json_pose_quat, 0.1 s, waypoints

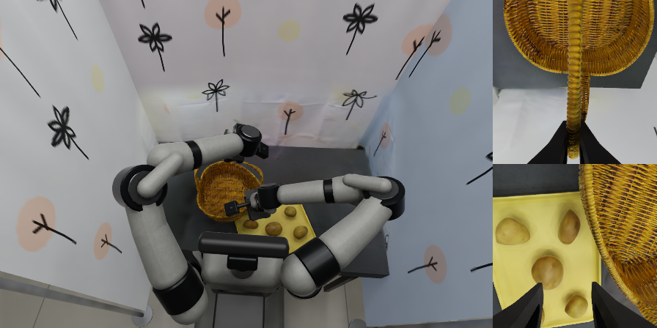R 229 -25 214, 6 10 -99, 95 31 9, 35. L 341 74 376, 1 27 -96, -100 -2 -2, 8. Camera -157 -1 1197, 51 1 -86, 7 -100 2
{"right": {"position": [0.229, -0.025, 0.214], "rotation": [0.004, -0.585, -0.809, -0.059], "gripper": 0.035}, "left": {"position": [0.341, 0.074, 0.376], "rotation": [0.100, -0.709, 0.692, 0.090], "gripper": 0.008}}

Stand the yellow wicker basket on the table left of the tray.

{"right": {"position": [0.237, -0.061, 0.219], "rotation": [0.000, -0.591, -0.805, -0.057], "gripper": 0.036}, "left": {"position": [0.328, 0.087, 0.375], "rotation": [0.103, -0.709, 0.692, 0.088], "gripper": 0.000}}
